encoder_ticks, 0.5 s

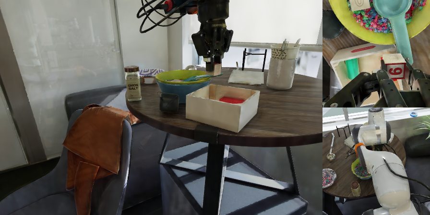R joints -29 28 -5 -69 -2 100 74, 588 -399 115, -1 -7 -100, 96 -28 1, 30. Camera 76 -607 215, 74 57 -37, 59 -80 -5
1713,2361,1994,1259,2028,3185,2894,30

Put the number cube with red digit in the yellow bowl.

1808,2365,1986,1287,2004,3133,3151,0
